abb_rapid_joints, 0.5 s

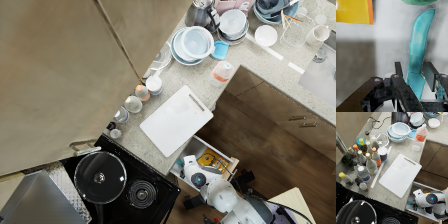R joints 15 55 -4 -123 -41 188 26, 475 167 -101, 12 7 -99, -50 87 0, 35. Camera 702 173 1436, 7 -3 -100, -44 -90 0
MoveAbsJ [15.3,54.7,-3.6,-122.8,-41.3,188.4,26.2], vmax, fine, tool0;
g_MoveTo 34.6;

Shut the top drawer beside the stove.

MoveAbsJ [35.1,32.7,-14.8,-133.1,-40.1,153.5,36.8], vmax, fine, tool0;
g_MoveTo 9.4;
